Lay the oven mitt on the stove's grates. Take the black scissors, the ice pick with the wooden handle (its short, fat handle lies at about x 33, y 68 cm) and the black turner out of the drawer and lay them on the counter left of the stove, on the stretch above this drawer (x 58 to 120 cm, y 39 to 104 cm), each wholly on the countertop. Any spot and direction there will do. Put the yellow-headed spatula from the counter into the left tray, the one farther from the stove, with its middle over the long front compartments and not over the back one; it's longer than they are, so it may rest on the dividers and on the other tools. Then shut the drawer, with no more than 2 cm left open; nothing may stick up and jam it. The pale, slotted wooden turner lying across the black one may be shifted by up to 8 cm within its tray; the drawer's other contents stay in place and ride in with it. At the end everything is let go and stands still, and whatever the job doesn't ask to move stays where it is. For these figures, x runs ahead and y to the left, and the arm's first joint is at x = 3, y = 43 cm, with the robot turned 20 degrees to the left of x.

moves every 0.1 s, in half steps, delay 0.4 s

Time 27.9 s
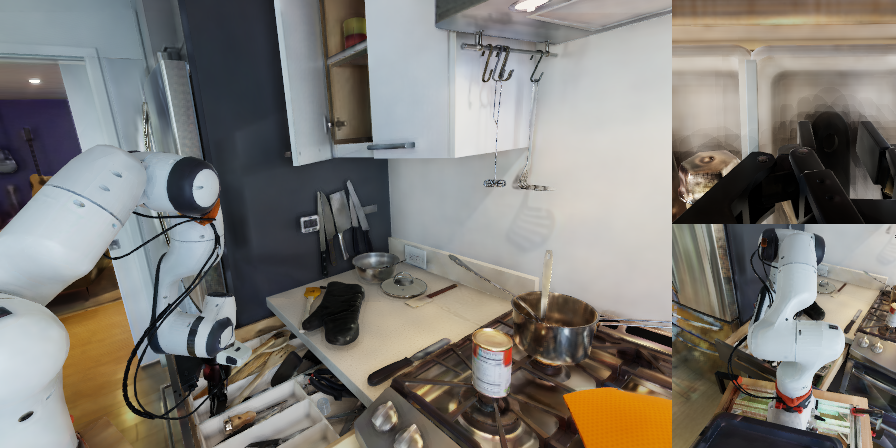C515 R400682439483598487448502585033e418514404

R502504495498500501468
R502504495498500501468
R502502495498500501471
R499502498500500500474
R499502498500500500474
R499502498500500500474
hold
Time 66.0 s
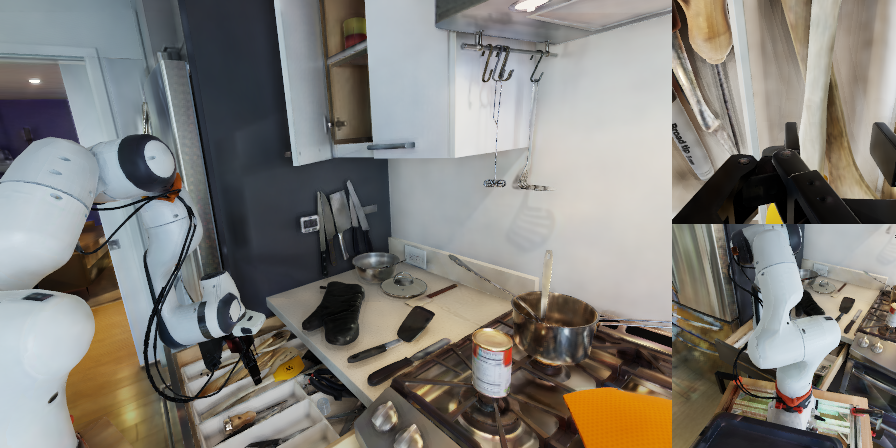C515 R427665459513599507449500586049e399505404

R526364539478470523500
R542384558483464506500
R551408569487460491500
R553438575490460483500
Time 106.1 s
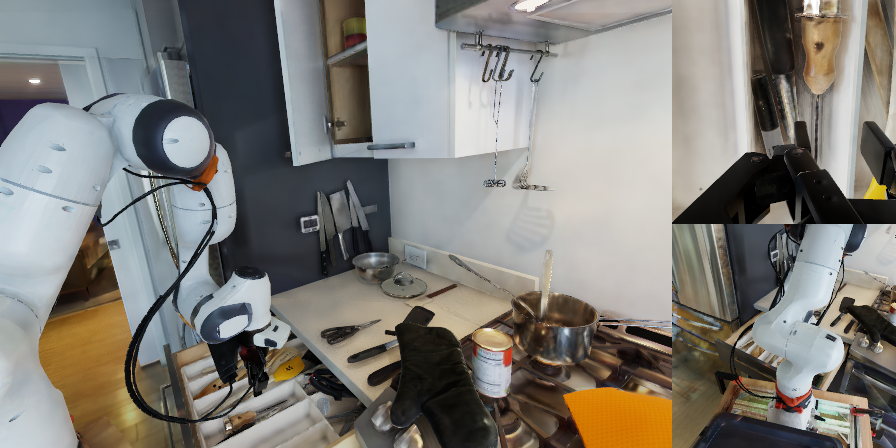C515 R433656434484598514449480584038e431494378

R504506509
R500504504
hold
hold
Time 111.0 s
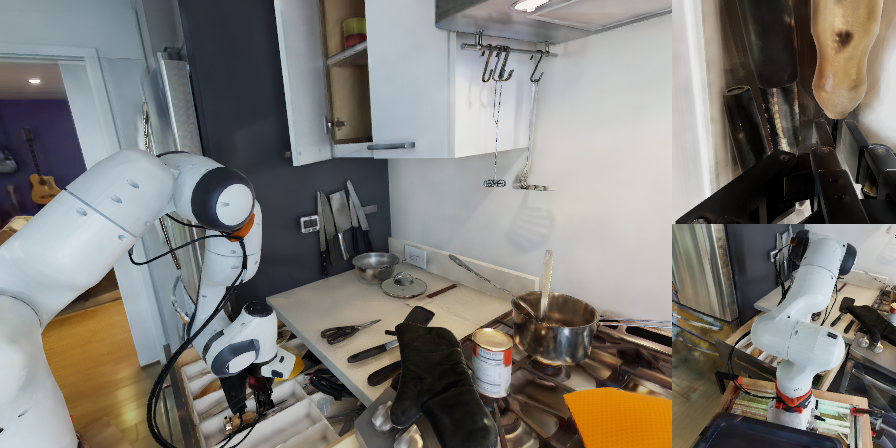C515 R432681440484597515449478583012e440517392

R498498496
R498498496
R498498496
R498498496
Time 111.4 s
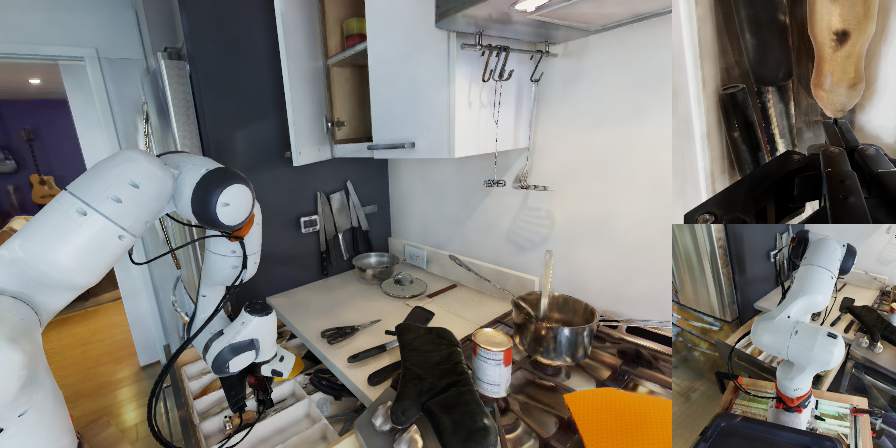C515 R432681441484597516449478583004e440516391

R498498496
R502450495
R506404493
R514358496
R517328499
R524316505
R530318499
R523372487
R512424477
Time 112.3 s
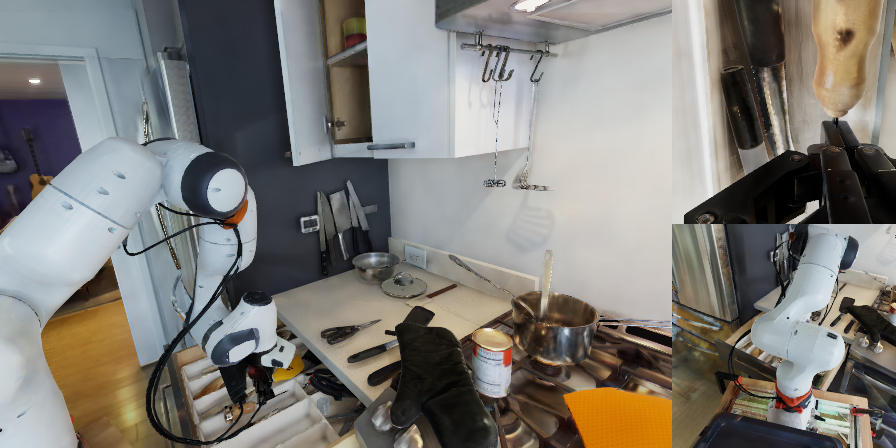C515 R434672442484597517448478583004e437509388

R501470473
R495496474
R495504480
R499502487
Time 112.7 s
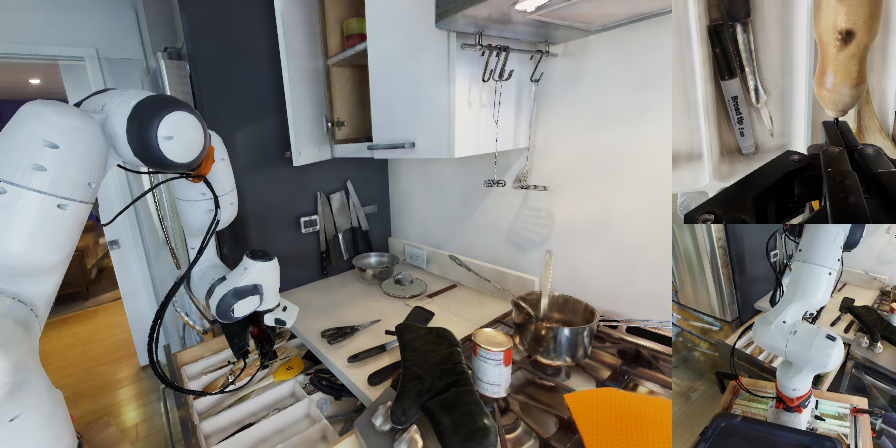C515 R438648446485597517448477583004e428491377

R501500493
R503498497
hold
hold
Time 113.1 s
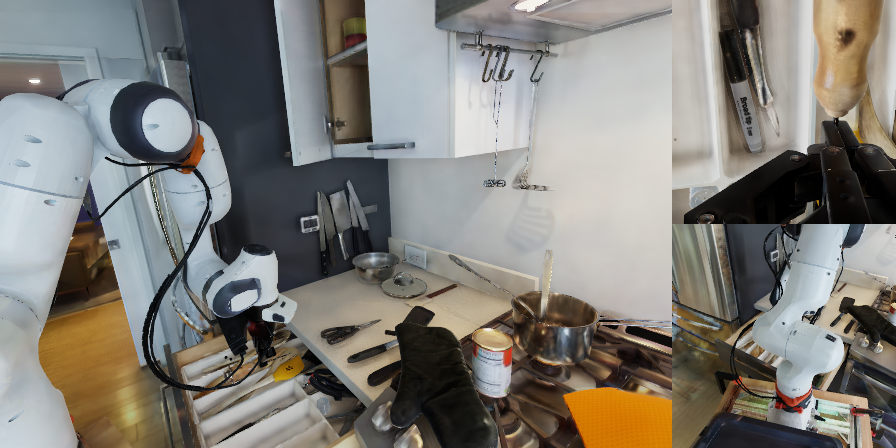C515 R438646443485598516449479583004e426488375

hold
hold
R519464529
R539428553
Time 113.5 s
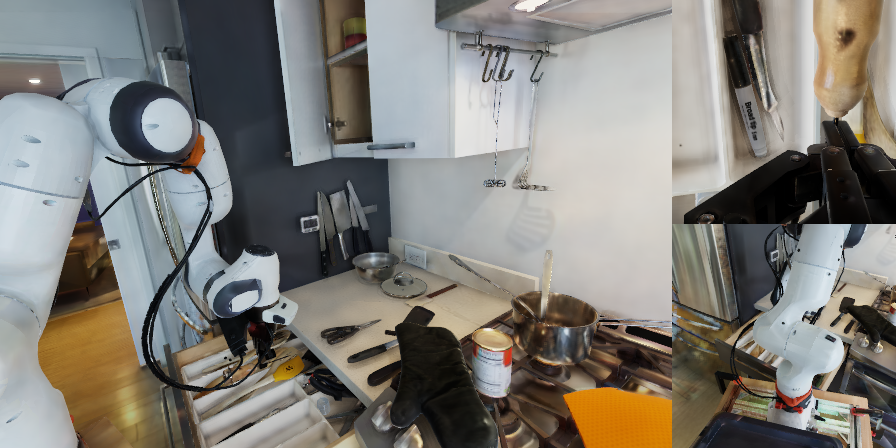C515 R438646442484597515450478584004e426488374

R555420574
R564426583501498497497
R563444581
R546472558
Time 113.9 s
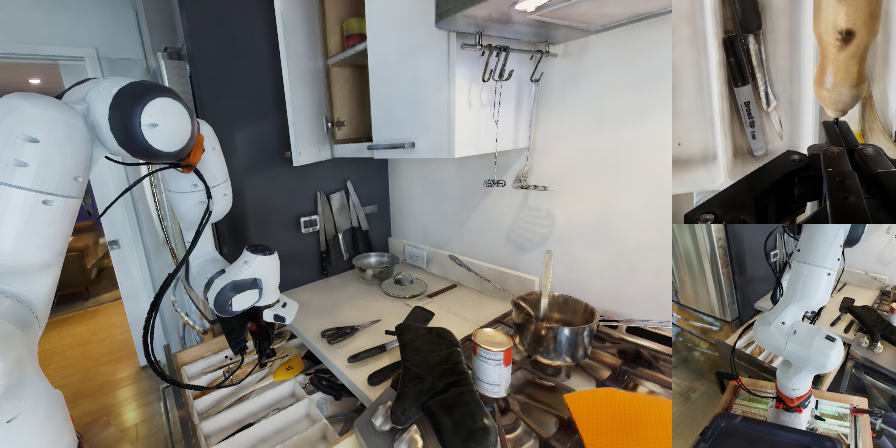C515 R438645443483597515449478583004e426488374

R549494559
R554508566
R560518580
R552524571
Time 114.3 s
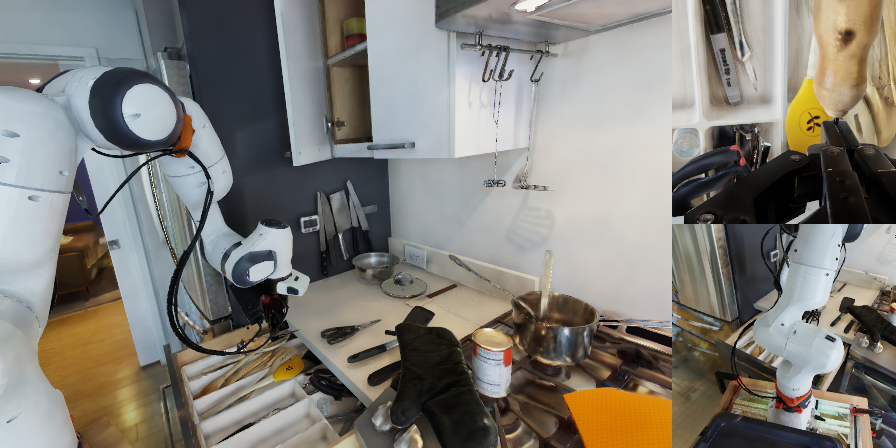C515 R446632454483597516447477582004e423485372

R555528574
R559530577
R567530586
R557530573
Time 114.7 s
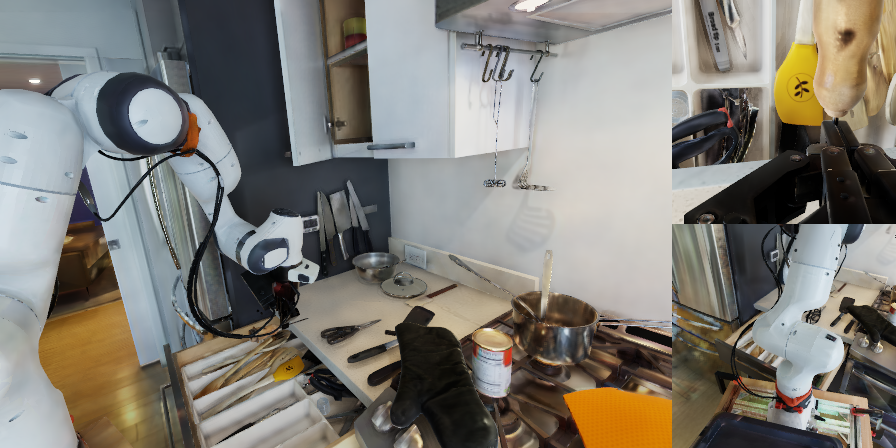C515 R453629462483597516447477581004e424487374

R559530577
R561532578495504498497
R567532586495504498497
R557532573495504498497
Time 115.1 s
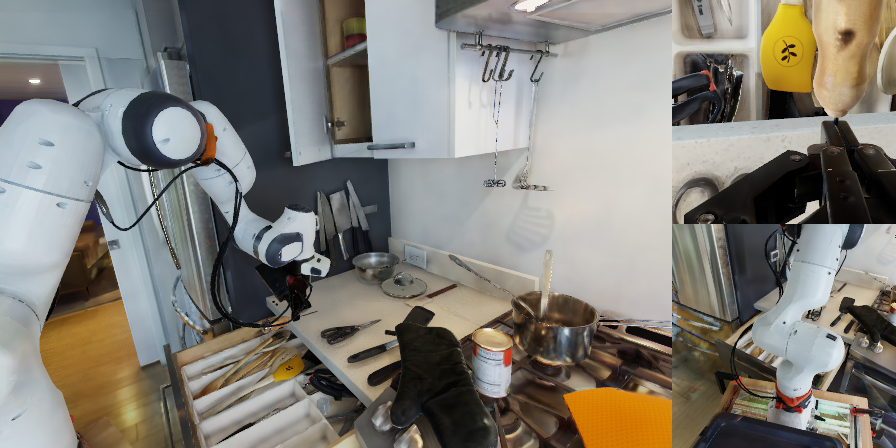C515 R460628471483597517447477581004e428492378

R561536576497504497497
R564540579497504497497
R569540585494504496497
R560540574494504496497
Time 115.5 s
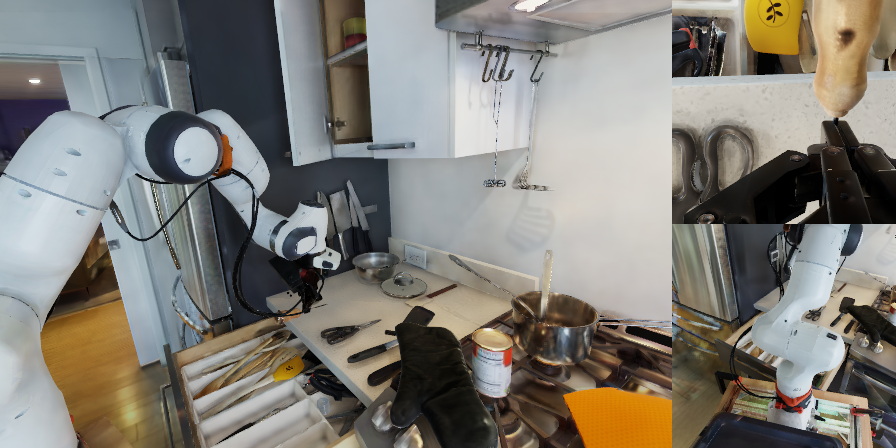C515 R467628481482597517447476581004e432498383

R554554566494504496497
R545566556496504495497
R542572549495504494497
R535568539495504494497
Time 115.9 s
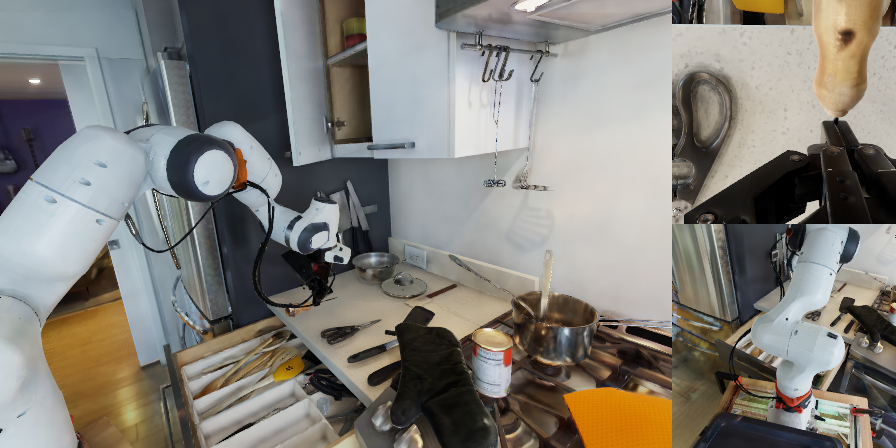C515 R474628490481597517447475581004e435506387

R529566531493504494497
R524562524493504494497
R520558520493504494497
R518556516495504494497
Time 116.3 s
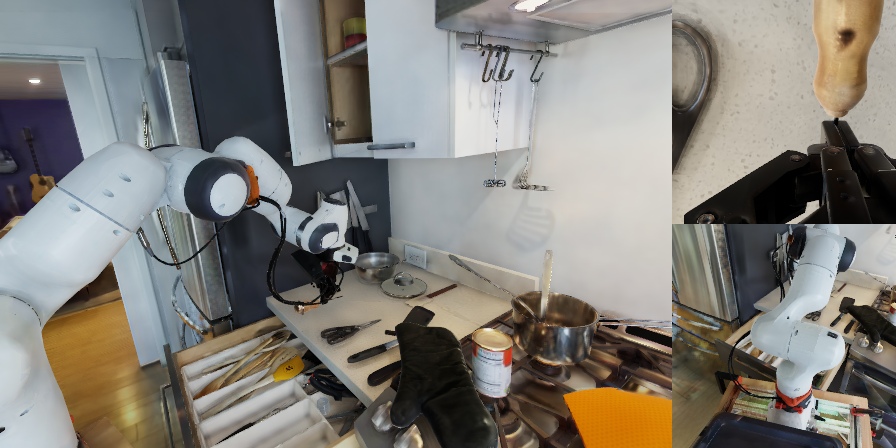C515 R479631497481597517447475581004e438515392

R516556515495504494497
R515554513494502492497
R517554512494502492497
R513550509494502492497
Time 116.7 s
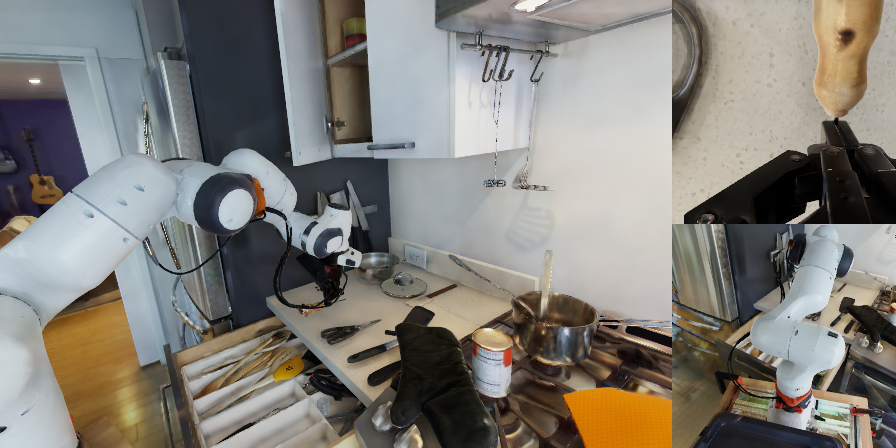C515 R481635499480596517448475581004e439520394

R512544508495502494497
R511540506493502494497
R511536504495502494497
R509536505494502492497
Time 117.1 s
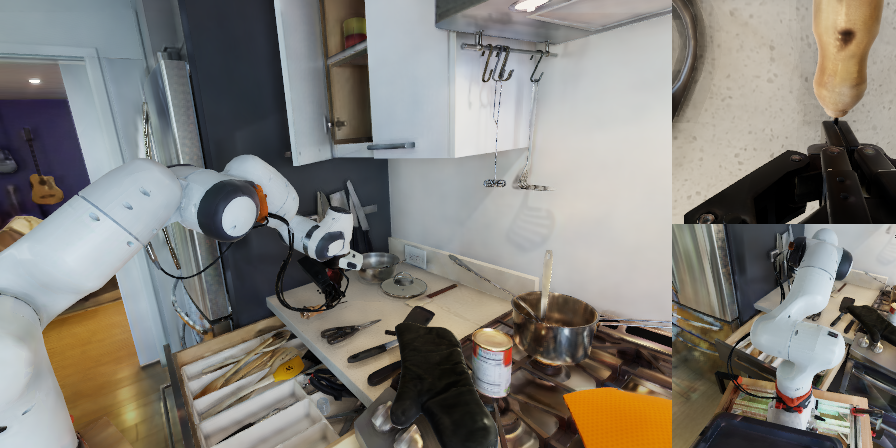C515 R482638500480596518448475581004e440523395

R508536503494502492497
R506532504495502494497
R505524506
R505512506
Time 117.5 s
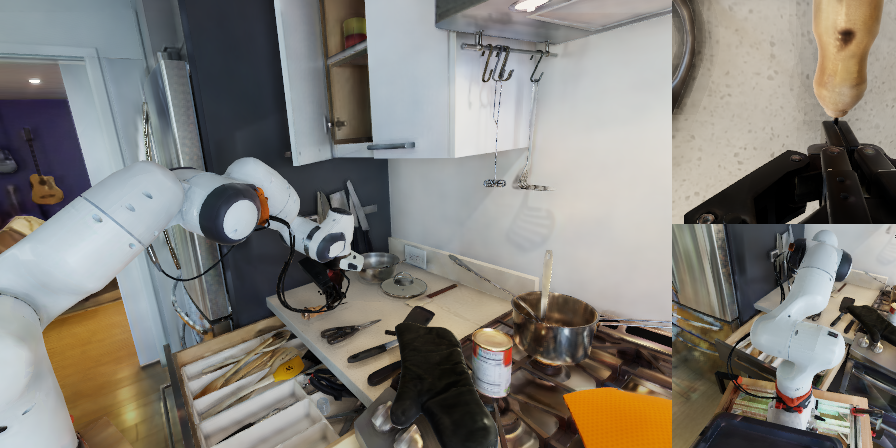C515 R483639501480597517448475582004e440525396

R506502504
R504498500
hold
hold
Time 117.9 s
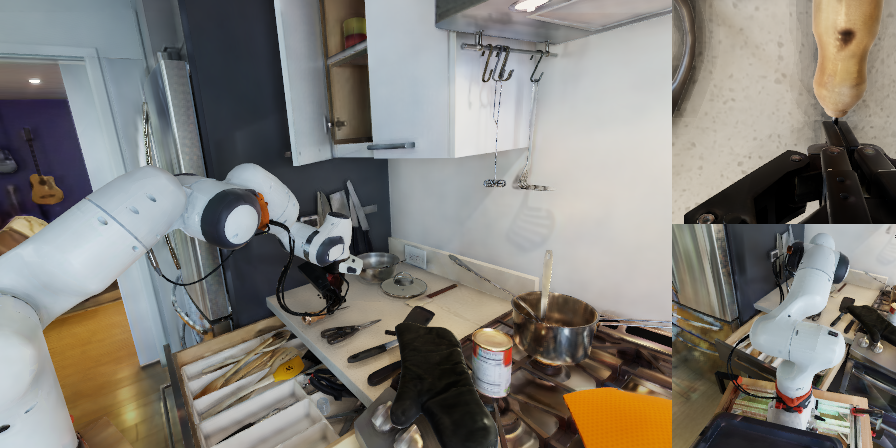C515 R483643501483597515447478582004e439527397

hold
hold
R499498498500500500519
R499500498500500500519
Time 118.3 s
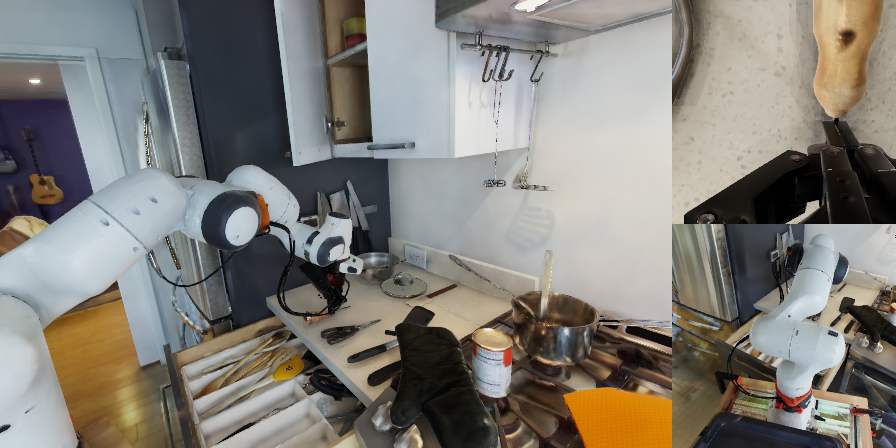C515 R484643501484598515448479583004e439528398

R499500498500500500516
R499500498500500500507
hold
hold
hold
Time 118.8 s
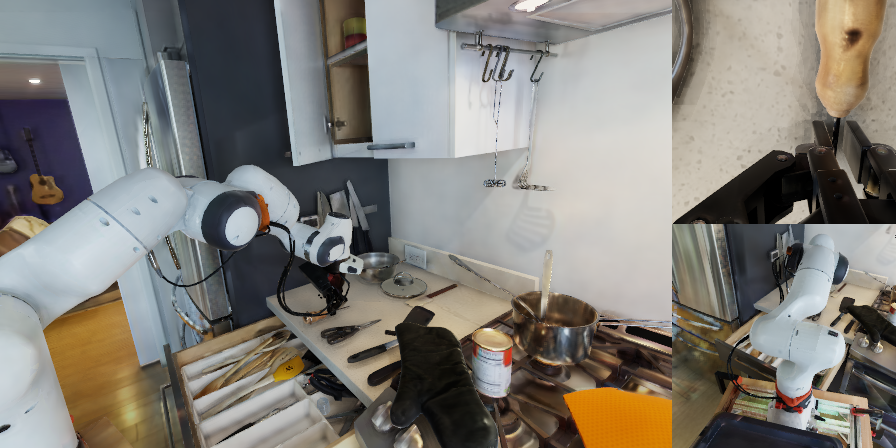C515 R484643501484598515448479583019e439528398

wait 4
R490456487495500498500
R480412476491500495500
R454406462489500494500
R430412446487500495500
R408432432484498494500
R425458437487498495500
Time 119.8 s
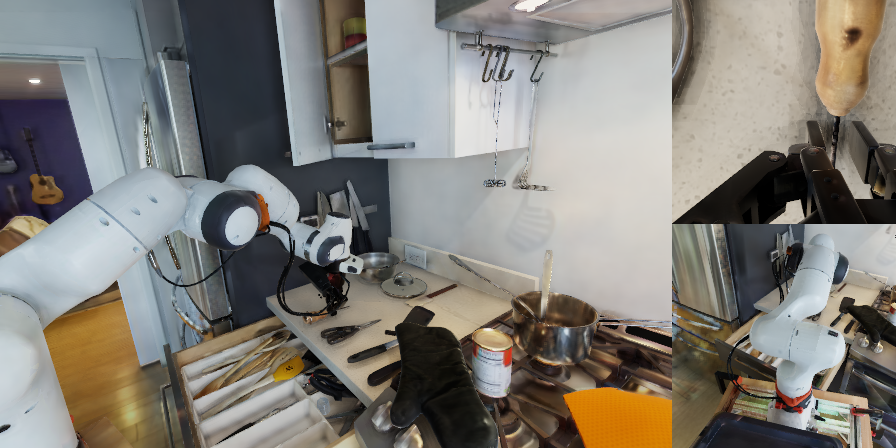C515 R484642501484598515448479583023e438527397

R425474437489500494500
R427484436489500494500
R419488433489500494500
R434488446491500495500
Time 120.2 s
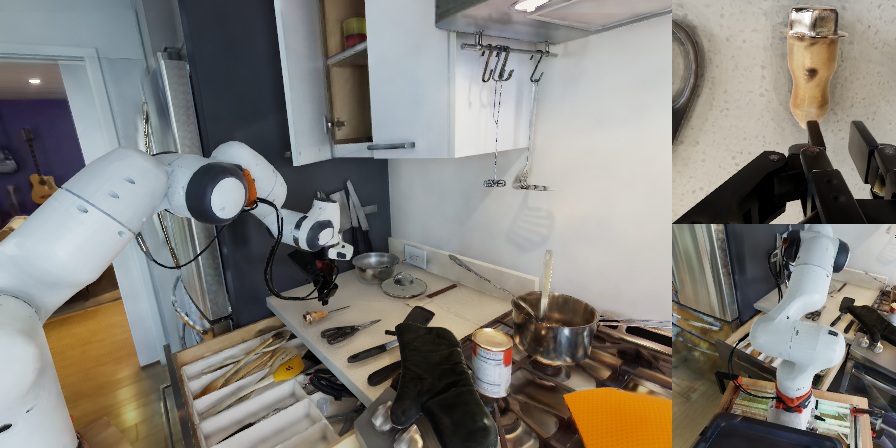C515 R476631498487599511447484583023e434515395

R430484448492500493500
R428484447492500493500
R423484442492500493500
R436484450493500494500
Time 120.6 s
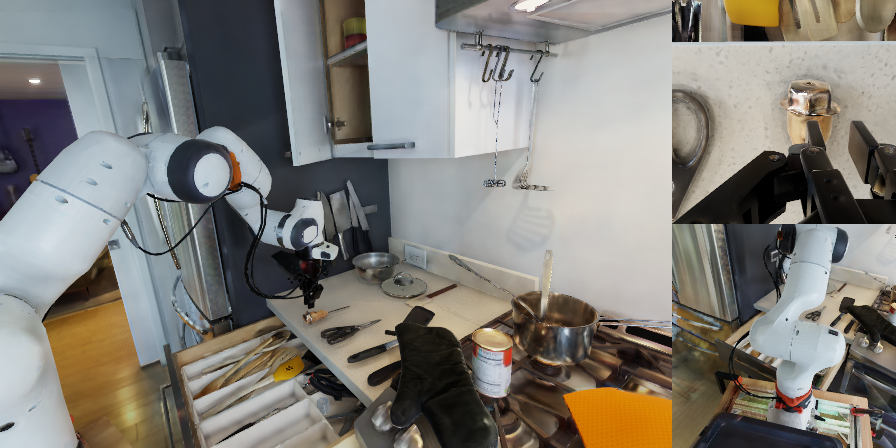C515 R466630491488599506447489584023e429506393

R443484456495500494500
R453484460495500494500
R459486464495500494500
R464486468496500495500
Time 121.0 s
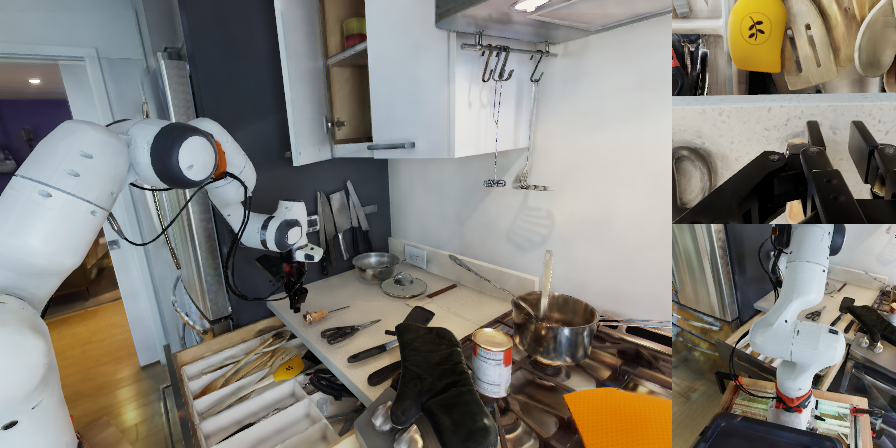C515 R455630486490599502446493584023e424500391

R469486475
R476486480498500495500
R481486482
R482486484
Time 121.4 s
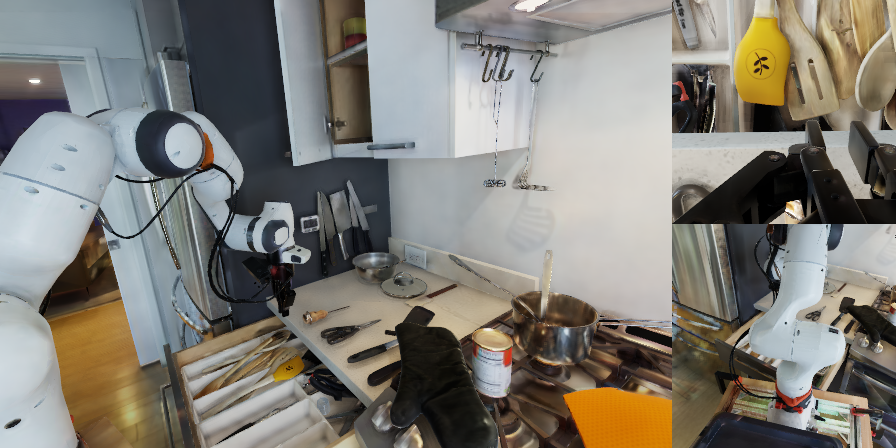C515 R448630481492600500446496584023e420496389

R482488484
R482488484
R488488488
R491488491
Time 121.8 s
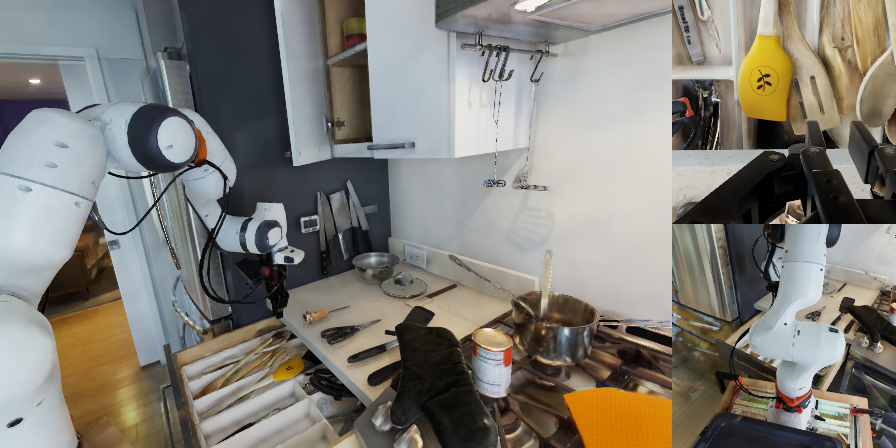C515 R444630479493600498446498584023e418494388

R496486495
R498486496
R499488498
R499488498
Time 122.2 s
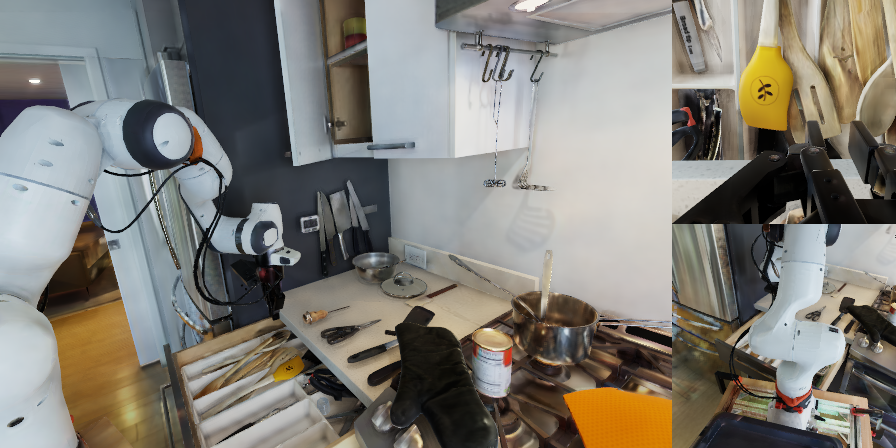C515 R441630477493600498446498584023e417493388

R499490498
R497492499
R499496498
hold
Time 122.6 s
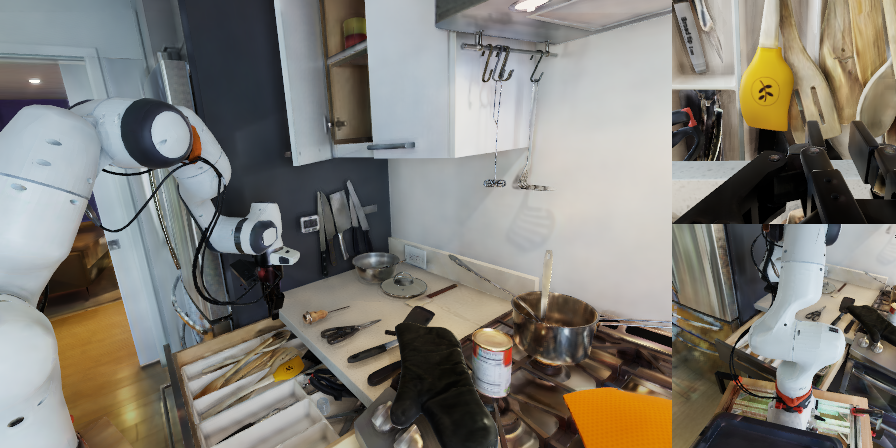C515 R441629477494600498446498584023e416492387

hold
hold
hold
hold
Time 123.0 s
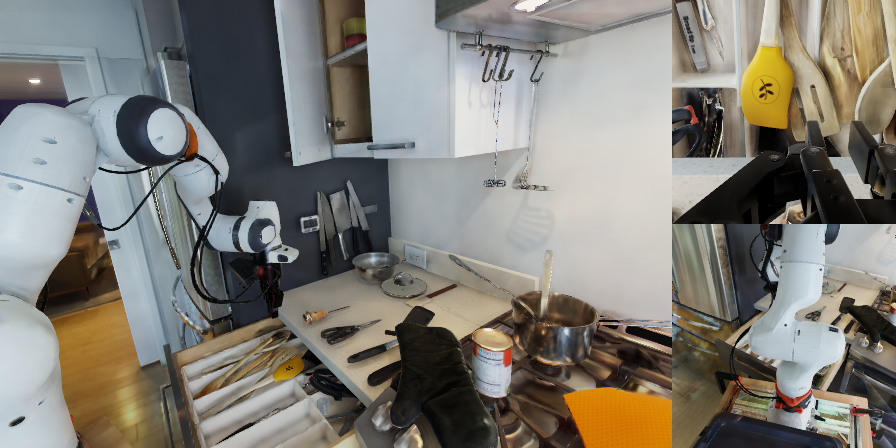C515 R441628477495600498446498584023e416491387

hold
R473502488
R445504475
R422504463499500498500
R407500454
R403496451
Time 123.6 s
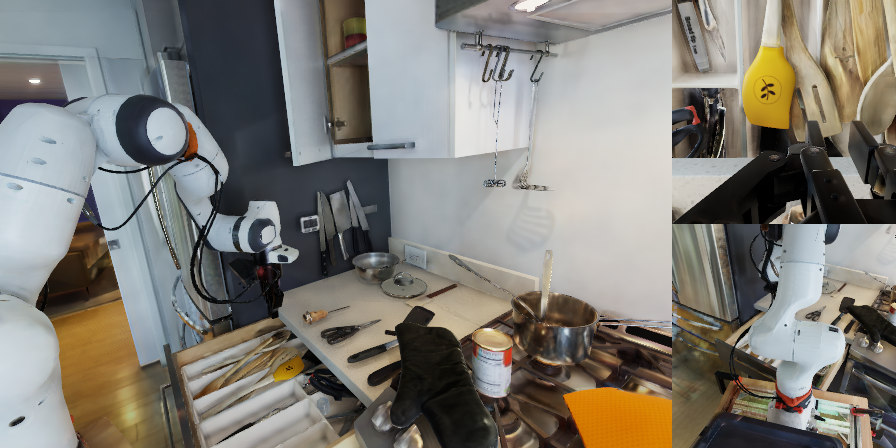C515 R441628476495600498446499584023e415491386

R406494448
R410494446
R413494447503500497500
R413494447
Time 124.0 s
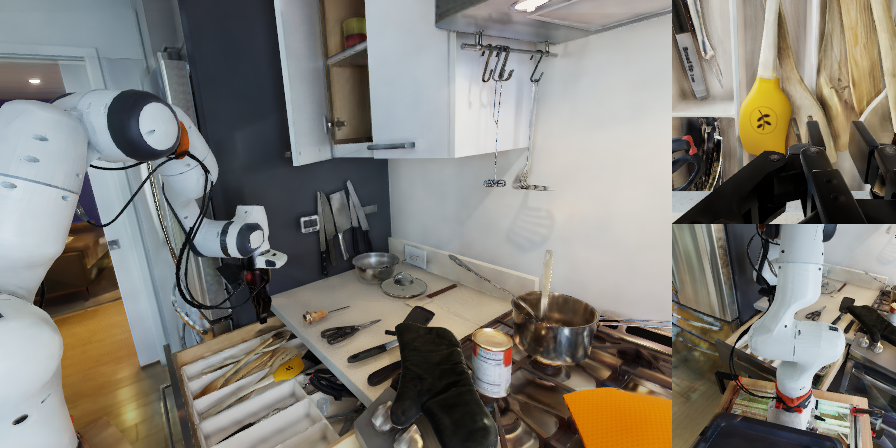C515 R431630472495600497446500584023e412489385

R413494447
R411494448
R413494449
R414494451504500498500
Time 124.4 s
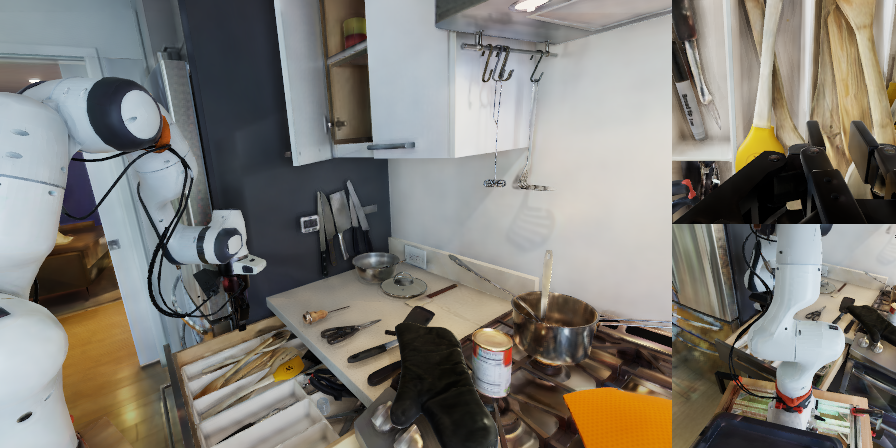C515 R417630465496600497446500584023e406485382

R415496453
R415496453505500496500
R413500454
R413504454
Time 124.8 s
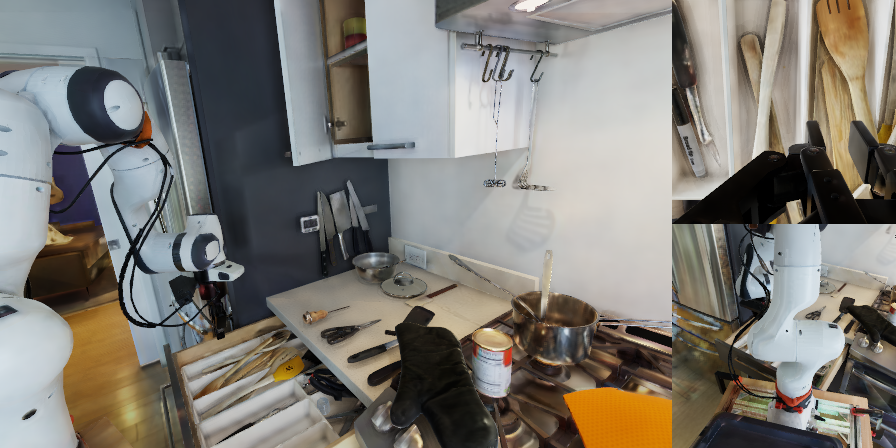C515 R404631458496600497446500584023e401481379

R414508455
R417514456
R419520457
R424522462504500498500
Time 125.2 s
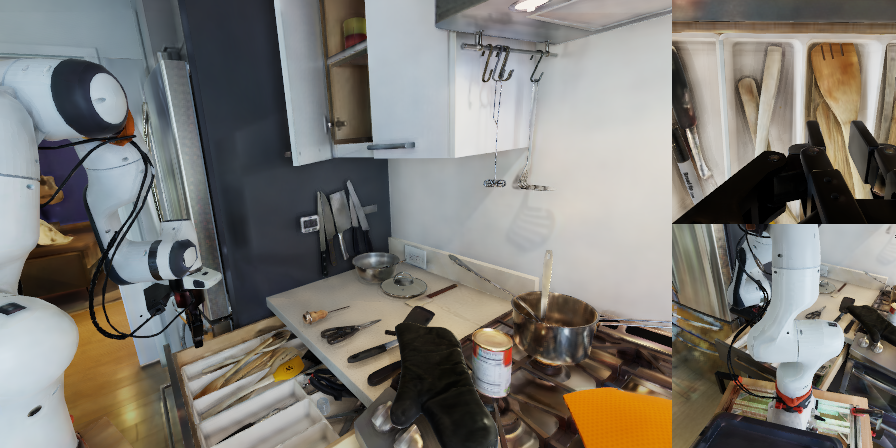C515 R391632451497600498446500584023e396479376

R442516474
R452518480
R464520488
R469522490
